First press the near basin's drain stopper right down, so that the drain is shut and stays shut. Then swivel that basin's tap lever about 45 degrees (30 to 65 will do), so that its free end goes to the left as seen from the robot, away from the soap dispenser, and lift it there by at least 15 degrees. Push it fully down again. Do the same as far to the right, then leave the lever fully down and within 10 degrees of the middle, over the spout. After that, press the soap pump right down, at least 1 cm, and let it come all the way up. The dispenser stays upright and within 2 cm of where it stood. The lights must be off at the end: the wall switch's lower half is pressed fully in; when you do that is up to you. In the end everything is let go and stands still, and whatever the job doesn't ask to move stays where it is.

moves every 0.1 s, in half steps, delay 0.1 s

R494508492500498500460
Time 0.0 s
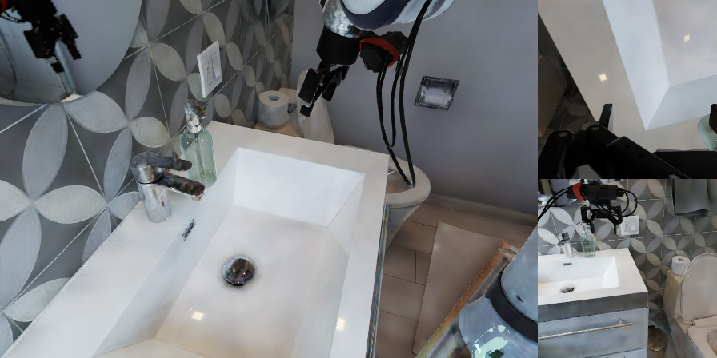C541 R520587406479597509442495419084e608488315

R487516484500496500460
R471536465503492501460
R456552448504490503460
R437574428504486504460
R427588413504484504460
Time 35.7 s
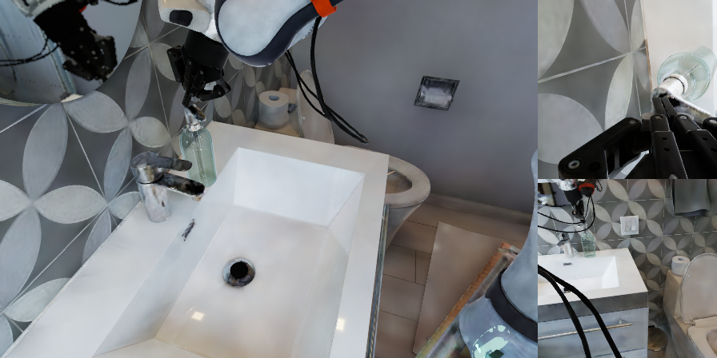C541 R457578398457588522577548458000e583491330

R500514504
R500514504
R502514504
R502514504
R502514504
R502514504
R502514504
R502514504
R504498503
R504482504
R509458504
R513434503
R514430506501504497500
R516436510499506498500
R515454539492530506500
R511462566487550515500
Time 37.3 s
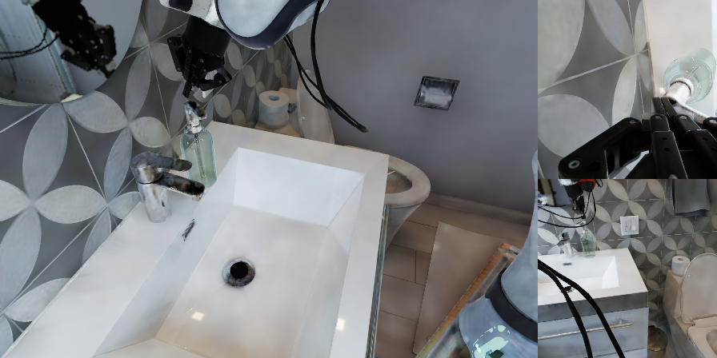C541 R458573400458588522576547455000e584491331

R508466601481574525500
R501470627476588532500
R499480637476588537500
R497486638478580536500
R503504640479574535500
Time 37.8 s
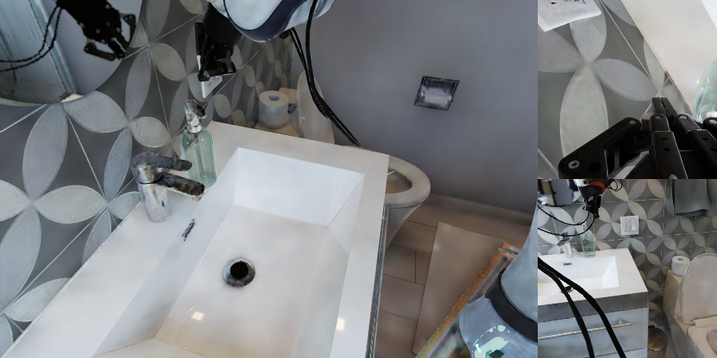C541 R463575421457585530537547420000e580492334

R506516642479570538500
R511530647480568537500
R513542650481564538500
R508546646484558535500
R500546639486550534500
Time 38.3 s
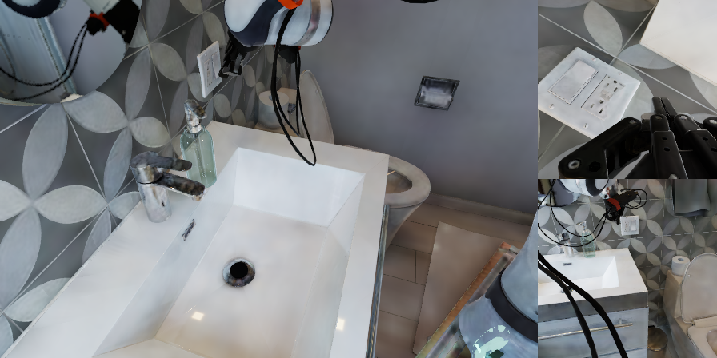C541 R470585445455581537494539408000e570497339

R488534620491536527500
R477520606495524521500
R455498585499512516500
R438482569502504513500
R426468548503500510500
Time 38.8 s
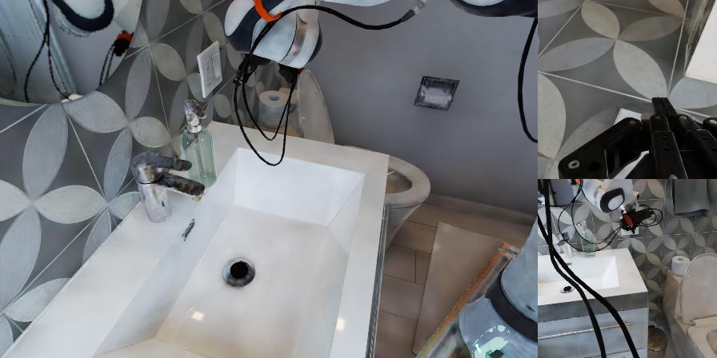C541 R474599466455579542468530410000e559507350

R422460532502496508500
R427458519502496508500
R435456513499496507500
R441456507499498507500
R445456505498498505500
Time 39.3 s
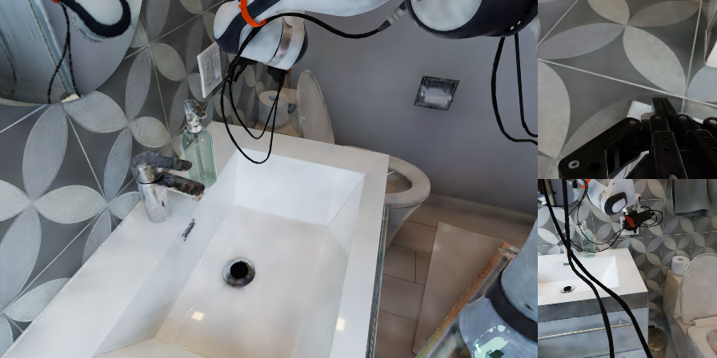C541 R467600471454578544468532411000e554512354

R449458505498498505500
R452458502
R458458501
R464458500
R468458498
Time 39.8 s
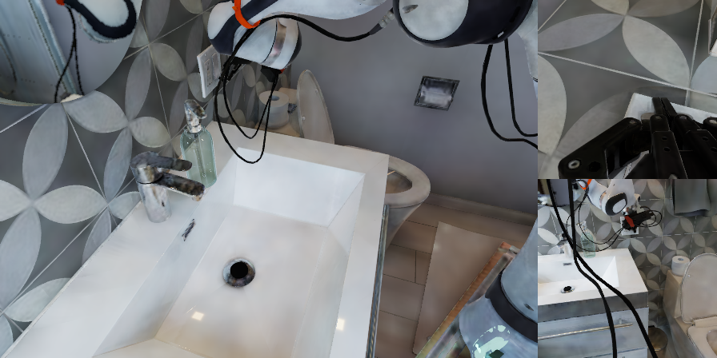C541 R464600472454577544468531411000e553514355

R471456496
R471456496
R471456496
R473458496
R500500500500500500500
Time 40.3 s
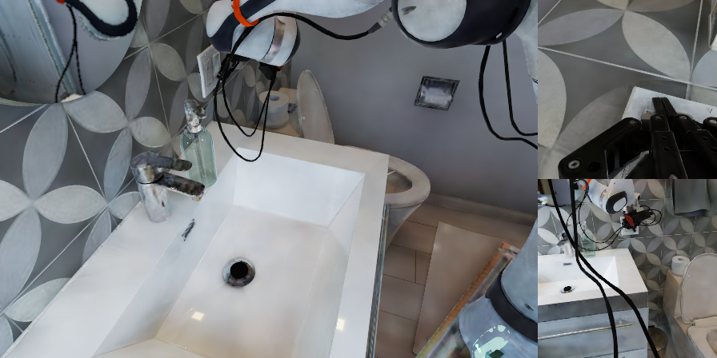C541 R463599472453577543468531410000e553514355

R500500500
hold
hold
R498492501
R498490501
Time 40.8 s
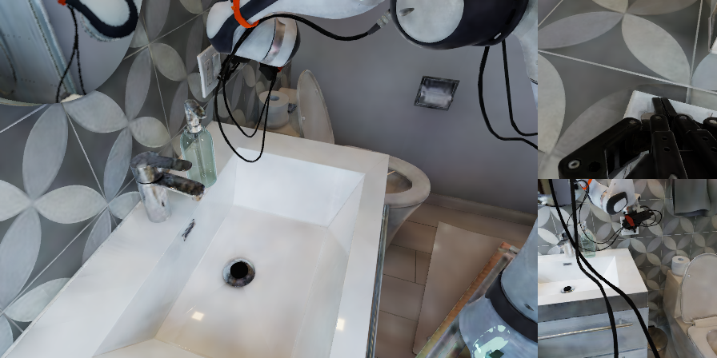C541 R463600472454578543468530410000e553515355

R498490501
R524492490501500502540
R551494481501500502540
R574494470500500500540
R592494456500498500540
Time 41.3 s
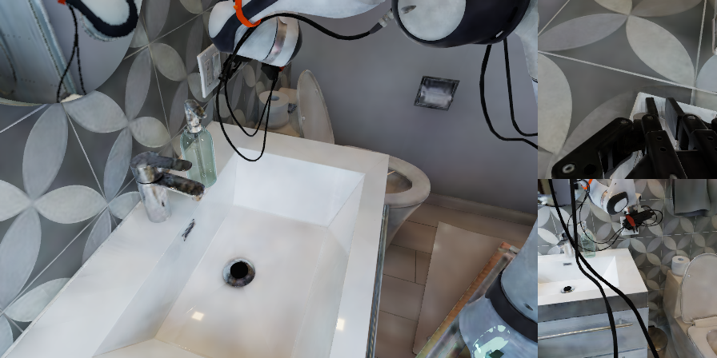C541 R467600473454577544467531411020e555513355

R594484446498496501540
R590478439499496503540
R581466435499496503540
R576460433499496503538
R563462437500496500530
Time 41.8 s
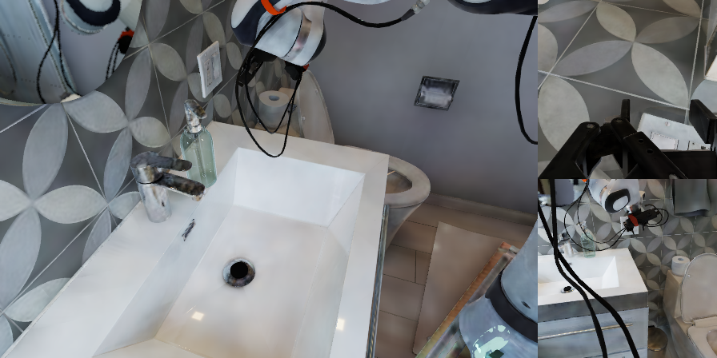C541 R480597470454577544467531411059e562506352

R553466445500496500521
R538480456500498500513
R528490466
R519498475
R514502479
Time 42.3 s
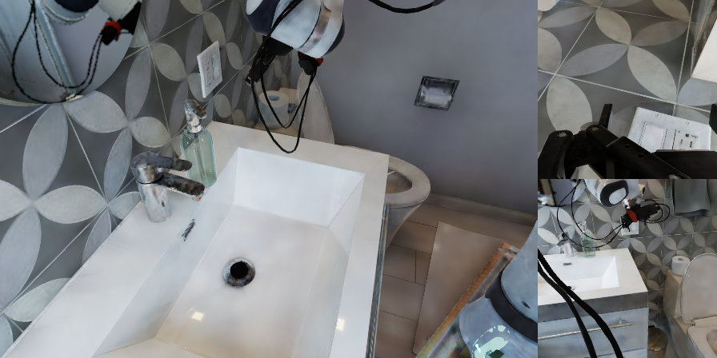C541 R486592464453577543467529410084e569500348

R512502483
R512500483
R508498485
R507496487
R503496492
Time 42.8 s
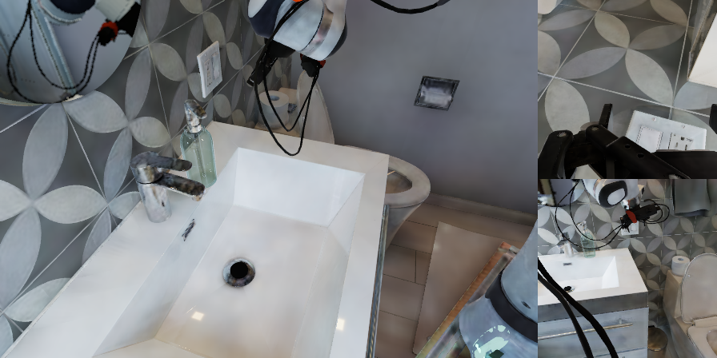C541 R487592463454577543467530410084e570499347

R503498496
hold
R500502504
R500502504
R498502505
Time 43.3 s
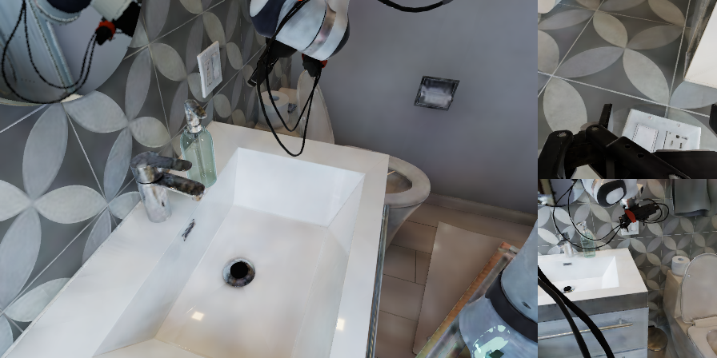C541 R488592461453577543468530410084e571499346

R498502505
R498502505
R498502505
R497502504
R497502504
R497502504
R497502504
R497502504
R497502504
R497502504
R497500504
R497500504
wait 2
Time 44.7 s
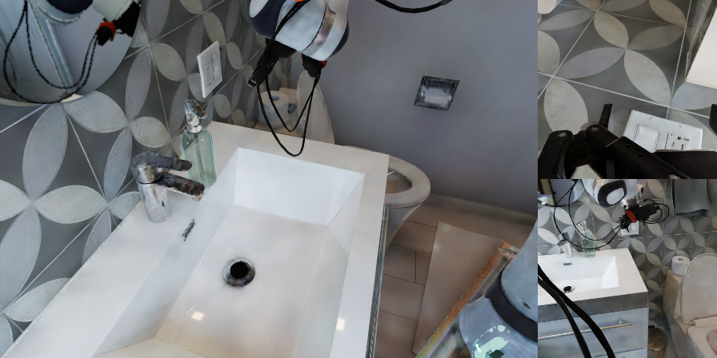C541 R487592462454577543468531410084e571499346

hold
hold
hold
hold
hold
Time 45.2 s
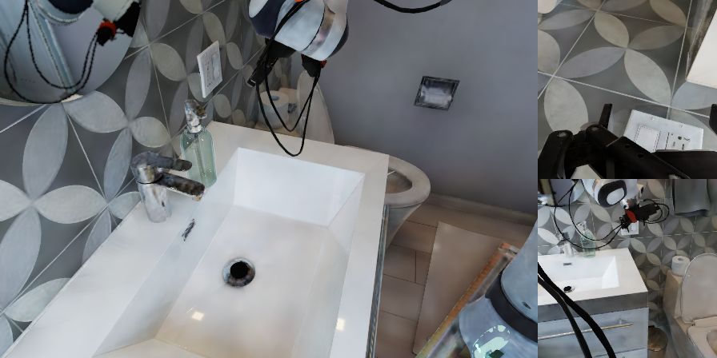C541 R487592462454577543468531410084e570499346

done
